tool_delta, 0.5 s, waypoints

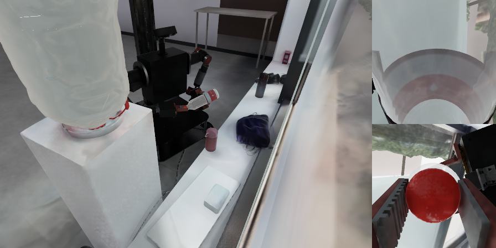R -5 640 1003, 98 8 20, -21 19 96, 32. L 114 594 1036, 24 -50 -83, 43 82 -37, 69. Camera 1239, 0 60 80, 100 0 0

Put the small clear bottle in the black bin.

R500500500500500500483 L499501446500500500501
